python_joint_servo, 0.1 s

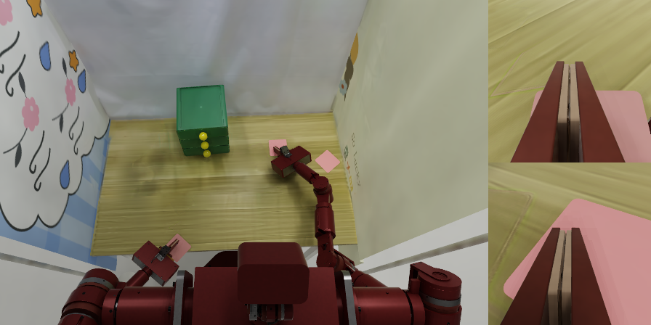R joints 124 -112 -54 -45 28 39 -81, 614 -99 18, 71 49 -51, 54 -84 -6, 0. L joints 129 68 -62 -108 25 2 -17, 221 288 45, 73 -50 -46, -61 -79 -9, 0. Camera -1 53 1313, 40 -1 -92, 0 -100 1
right.servo_j([2.169, -1.960, -0.936, -0.793, 0.483, 0.681, -1.419])
right.gripper.move(0.000)
left.servo_j([2.255, 1.192, -1.090, -1.890, 0.433, 0.038, -0.288])
left.gripper.move(0.000)

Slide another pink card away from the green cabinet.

right.servo_j([2.088, -1.956, -1.023, -0.942, 0.451, 0.873, -1.406])
